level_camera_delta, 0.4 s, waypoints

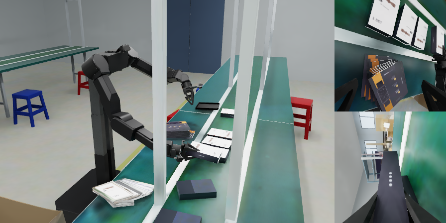R 159 746 1394, 99 13 -11, -13 99 1, 34. L 164 622 1908, 25 77 -59, -14 -58 -81, 99. Camera 832, 0 34 94, 100 0 0

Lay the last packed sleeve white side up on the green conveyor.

R502505496505501499466 L500500500500500500501
